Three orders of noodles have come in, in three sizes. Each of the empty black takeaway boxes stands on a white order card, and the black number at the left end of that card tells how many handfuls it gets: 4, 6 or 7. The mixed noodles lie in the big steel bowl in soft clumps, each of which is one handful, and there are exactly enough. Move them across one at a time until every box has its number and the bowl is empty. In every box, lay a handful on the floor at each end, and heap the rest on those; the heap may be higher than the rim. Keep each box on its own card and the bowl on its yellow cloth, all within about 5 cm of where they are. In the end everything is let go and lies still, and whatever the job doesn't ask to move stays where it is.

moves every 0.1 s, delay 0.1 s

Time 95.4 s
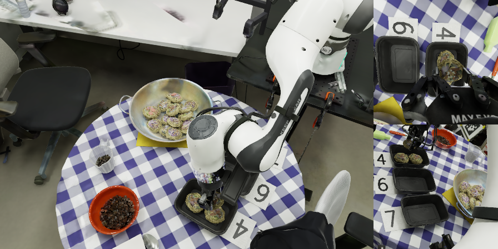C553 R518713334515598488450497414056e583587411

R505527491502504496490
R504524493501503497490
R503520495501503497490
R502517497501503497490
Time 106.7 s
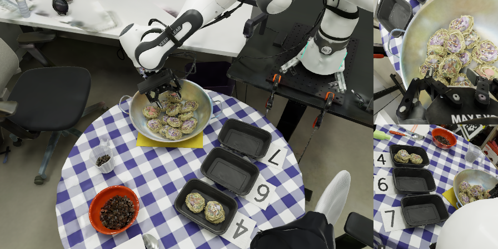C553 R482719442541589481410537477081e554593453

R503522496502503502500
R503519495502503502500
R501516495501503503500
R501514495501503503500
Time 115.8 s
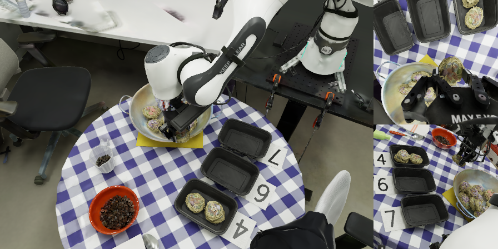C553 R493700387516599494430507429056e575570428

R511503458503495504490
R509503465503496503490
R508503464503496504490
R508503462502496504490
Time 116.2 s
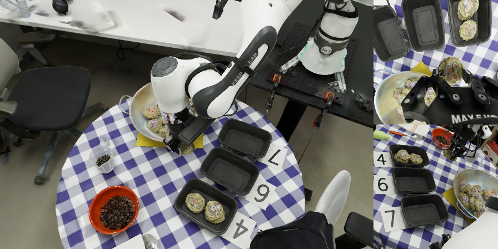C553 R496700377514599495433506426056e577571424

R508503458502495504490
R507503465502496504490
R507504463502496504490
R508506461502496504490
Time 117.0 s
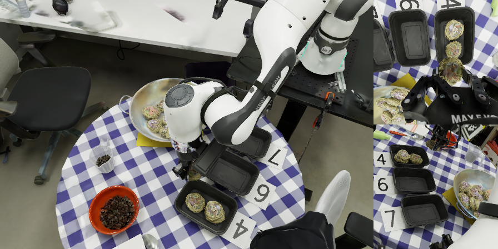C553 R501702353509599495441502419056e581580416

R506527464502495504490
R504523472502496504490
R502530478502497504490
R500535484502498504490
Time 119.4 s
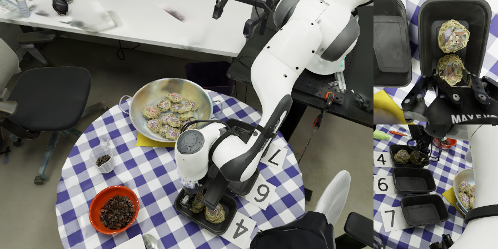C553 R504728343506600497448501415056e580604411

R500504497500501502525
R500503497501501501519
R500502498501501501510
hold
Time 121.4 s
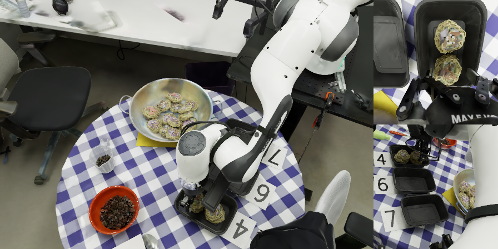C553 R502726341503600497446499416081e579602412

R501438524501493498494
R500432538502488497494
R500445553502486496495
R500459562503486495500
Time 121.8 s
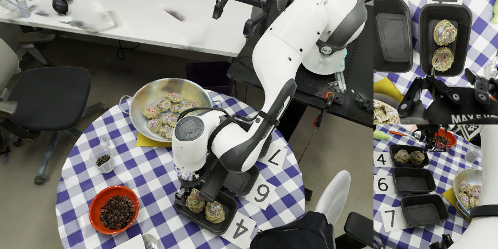C553 R498710344502600496453497412075e579591414

R502473565503487495500
R507484551502490495500
R508490548502490496500
R506494547501489496500
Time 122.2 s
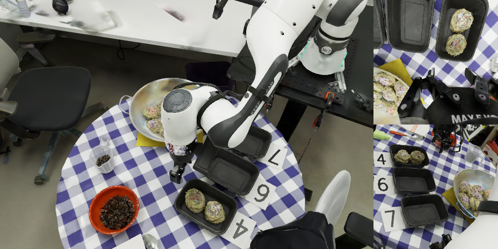C553 R494705359504600498462500408075e577581419

R503495550501488497500
R503495542500490497500
R500495543499490498500
R499495543499490498500
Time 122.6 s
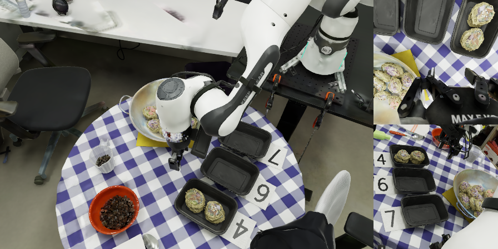C553 R492706370507600500470502405075e575579422

R498496547499489498500
R501495539499491498500
R500496540499490498500
R500496541499489499500
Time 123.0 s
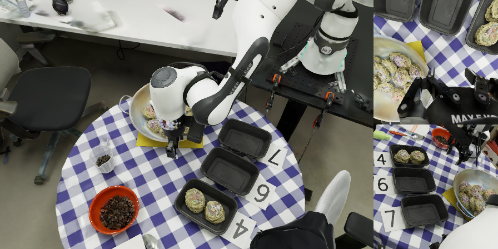C553 R488707383508600501479503402075e572577427

R498496546498488499500
R501496538498491499500
R500495540498491498500
R499495541499490498500
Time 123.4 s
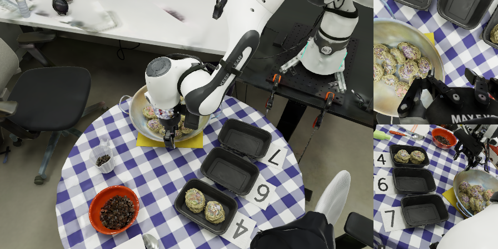C553 R485709394509600501487502401075e569576432

R497496545499488499500
R500496537499491499500
R500496538499491499500
R499496540499490498500
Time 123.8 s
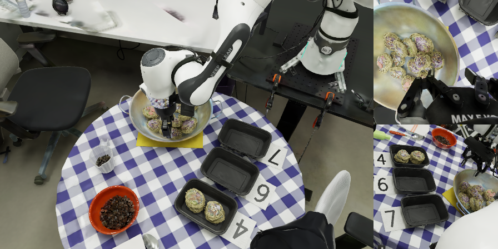C553 R481709406509600502496503400075e567575436

R498496544499488498500
R500496536498490498500
R500496538498490498500
R499497540499490498500
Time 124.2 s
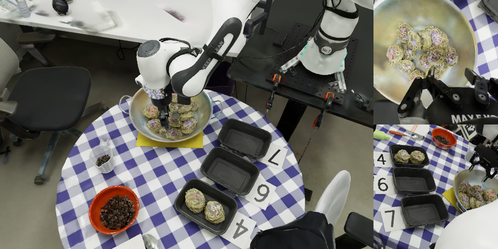C553 R477710417510599503505502400075e564575441

R498498544499489498500
R500497536499491498500
R499499537499491498500
R499500539499490498500
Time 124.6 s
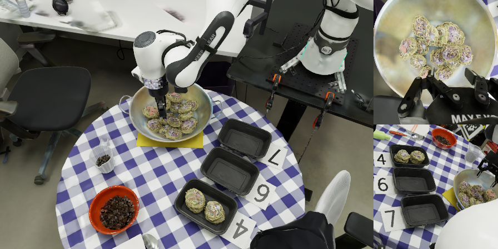C553 R474711428510599504514502401075e562575446

R497501541499489498500
R499501535499490498500
R499501531499491498500
R499502526499492498500
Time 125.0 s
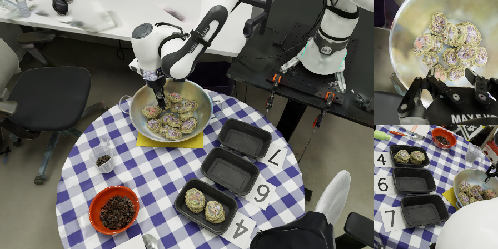C553 R472711440510599504522502402075e560576450

R499502522499493498500
R499502519499493498500
R499501517499494498500
R499501514499495498500
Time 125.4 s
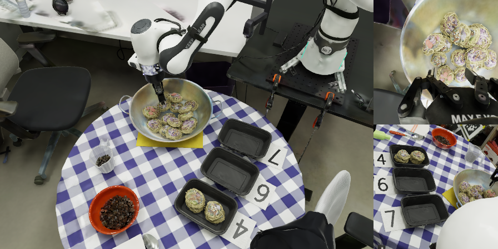C553 R470712446511599505527502404075e559576453

R500500512500496498500
R500500511500496498500
R501500511500496498500
R501500511499496498500
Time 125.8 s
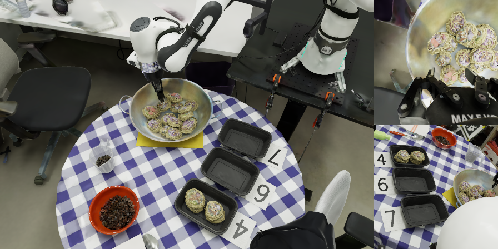C553 R469712449510599505530502405075e558577454

R502500510499497498500
R503500507499497498500
R504499504499498498500
R504499502499498498500
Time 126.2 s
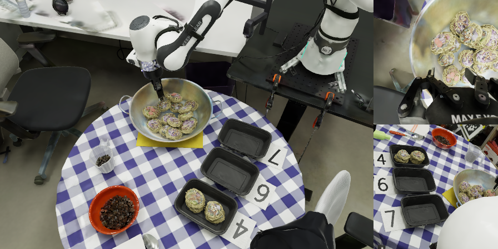C553 R468712451510599505531502405075e558577455

R504499501500498498500
R504499502500498498500
R504499502
R504499502
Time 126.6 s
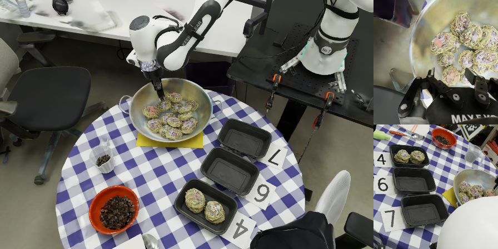C553 R469712450511599505532501405075e558577455

R502499502
R501499501
hold
hold
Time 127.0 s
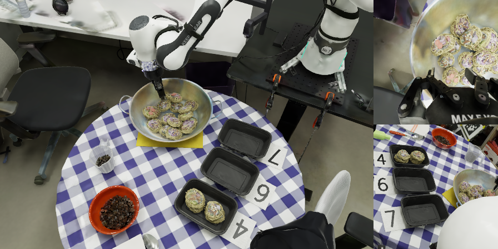C553 R469712451512599505533501406075e558577455

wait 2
R503514500
R505529499
R505530499
R503537499
R499540498
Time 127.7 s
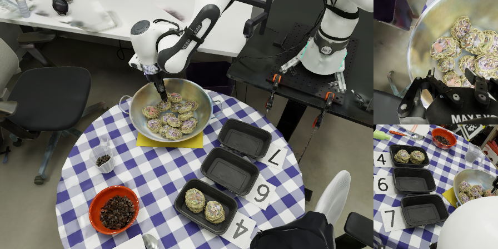C553 R472717451514599506533501406075e557580455

R497539498499501503500
R496538498498501503500
R494532497498501503500
R493527497498501503500
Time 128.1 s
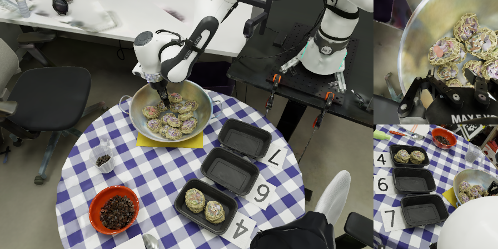C553 R474728452515599507534501406075e555587455

R493522497498501504500
R494519497498501504500
R495515496498501503500
R494512496498501503500
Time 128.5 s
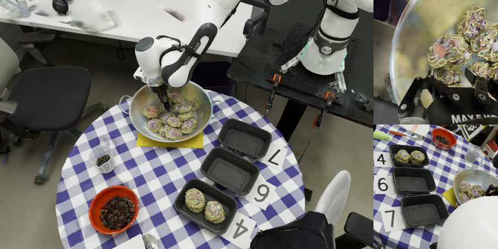C553 R474733452515599507534501406075e554590455

R493508496498501503500
R493506496498501503500
R494506496498501503500
R495505496498501503500
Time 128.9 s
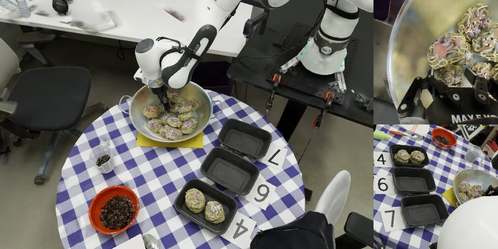C553 R474734452515599507534501406075e554592455

R496505496498501503460
R497504497498501502460
R499503497499501501460
R500501499499500500460
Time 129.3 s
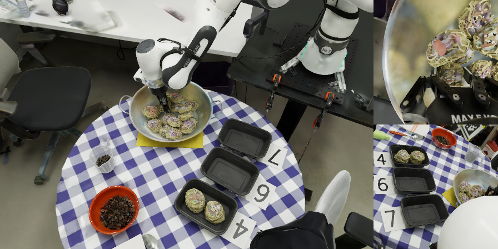C553 R473735451513599505533501405057e554592455

R500501499500500500460
R501501500500500500460
R501501500500500500460
R501501500500500500460
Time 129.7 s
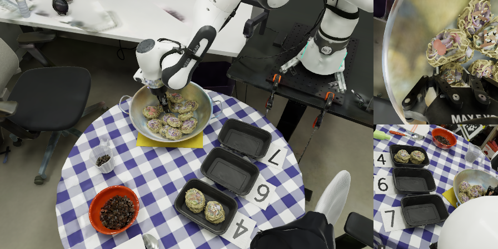C553 R472735451512599505533501405054e554592455

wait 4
R500497500
R500492499
R498476499500501500490
R497461498500503501490
R496443498500510502490
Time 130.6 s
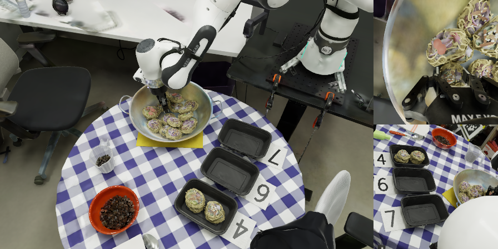C553 R471733451512599504532501405054e554590455

R500431499500517502490
R506424501501523501490
R513422503502526500490
R519423504503527499490
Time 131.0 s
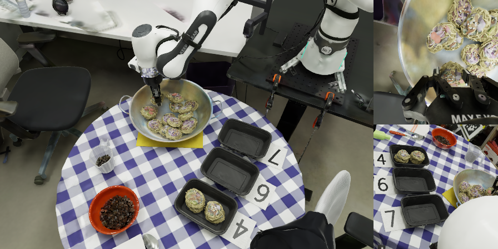C553 R465716450506600501515500401054e557581456

R523425504503527499490
R524445503502520498490
R525464504502512497490
R524480504502507496490
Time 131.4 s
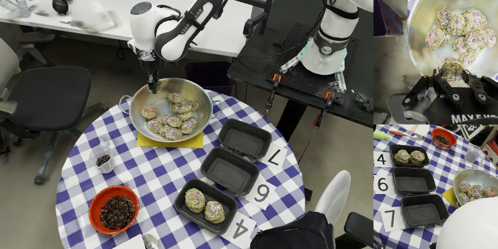C553 R466700449504600500496500400054e562570455

R521490506502505496490
R519492505502504496490
R516491504502503497490
R513490502502502498490
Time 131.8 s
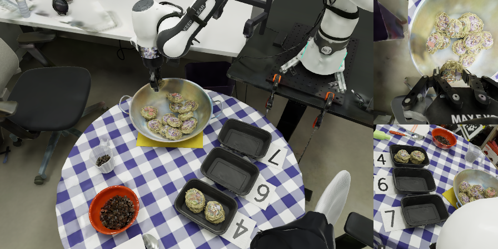C553 R469700450506600500493501400054e563567454

R509490500
R506493500
R503497501
hold
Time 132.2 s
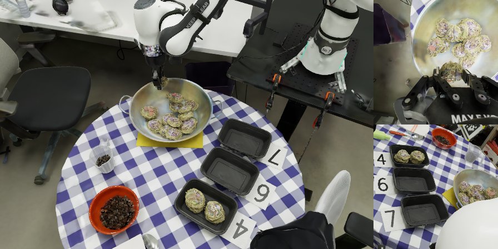C553 R471697450507600501491502400054e565565453

R498503502
R497503501
R497503500
R497503500
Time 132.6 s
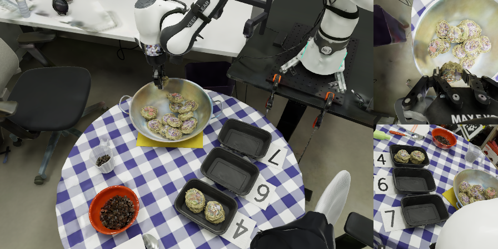C553 R472697451507600501491502400054e565564454

R497503500
R497503500
R497503500
R496503500
R496502500
R496502500
R496501500
R496500500
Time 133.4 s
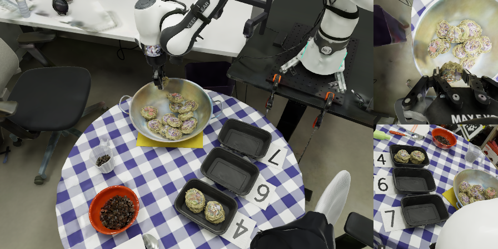C553 R472698451507600502491502400054e565564453

R497500500
hold
hold
hold
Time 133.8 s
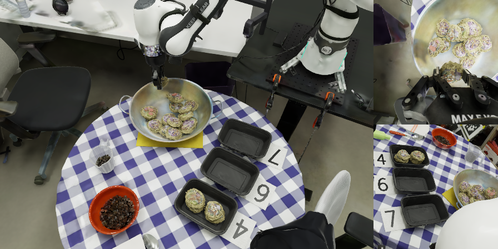C553 R471698451507600502491502400054e565565453

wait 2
R510501488500501501490
R520501477500503502490
R522501476500503502490
R530499471501505502490
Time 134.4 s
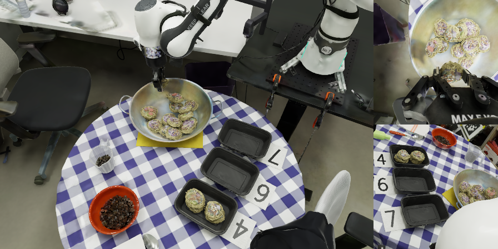C553 R472699447506600501491502400054e565564452

R536496468501507503490
R540493465501508503490
R534492474501507502490
R536491475501507502490
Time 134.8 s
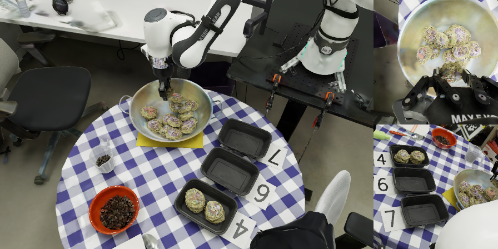C553 R480701436504600502488502401054e569562448

R536491476501507503490
R540492473501508504490
R534492481501507503490
R535492479501507503490
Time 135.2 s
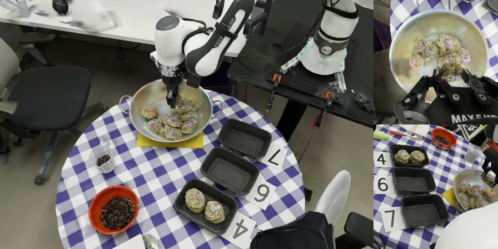C553 R486701428502600502484502401054e572559444

R536492479501508503490
R538492475501509504490
R532492482501507503490
R534493480501507503490
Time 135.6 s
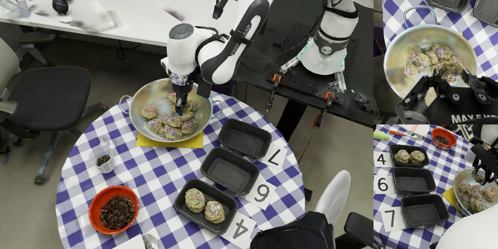C553 R495701418499600502479502402054e577556439

R534493479501508503490
R537493476501509503490
R531492483501508503490
R532492481501507503490
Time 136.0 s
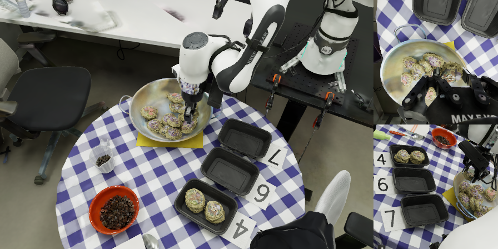C553 R501702410497600503476502403054e581555435

R533492480501508503490
R536493477501509504490
R529493484501507503490
R531493482501507503490
